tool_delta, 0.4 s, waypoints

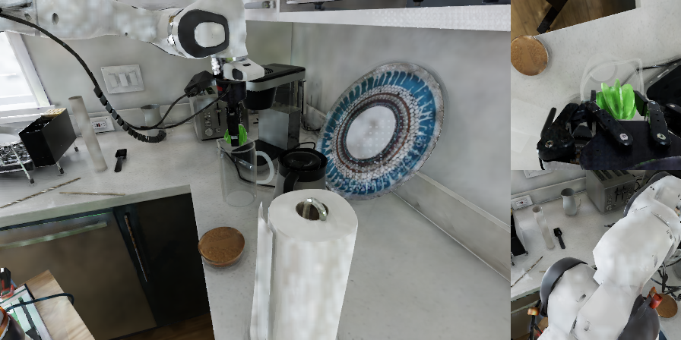R -63 303 683, 1 100 1, -3 -1 100, 61. Camera 514, -1 51 86, 100 2 0

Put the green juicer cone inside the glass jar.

R502499501501500499460
